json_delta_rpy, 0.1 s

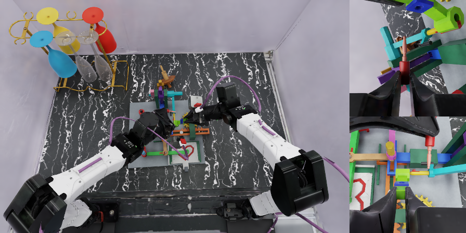R 335 -64 141, 2 92 -39, 100 1 7, 12. L 365 21 149, 62 -57 -54, -42 34 -84, 13. Camera 73 -3 839, 37 -2 -93, -2 -100 1

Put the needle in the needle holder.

{"right": {"grip": 0.00}, "left": {"grip": 0.00}}
